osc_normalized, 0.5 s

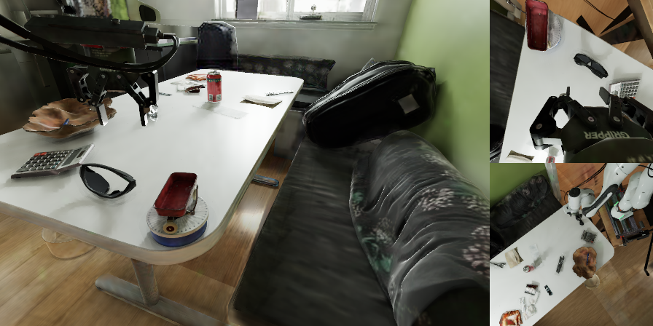R 447 -45 139, -2 2 -100, -73 69 3, 72. Camera 263 -508 317, 66 55 -51, 65 -76 3

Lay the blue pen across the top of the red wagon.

[-0.008, 0.350, -0.004, -0.003, -0.002, 0.071, -0.63]
